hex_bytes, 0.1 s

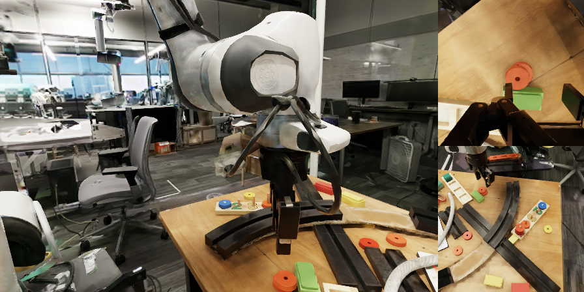R 99 252 364, -2 100 0, 10 1 100, 55. Camera 338, -1 23 97, 100 3 0

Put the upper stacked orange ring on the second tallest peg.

8067DE836800800800540
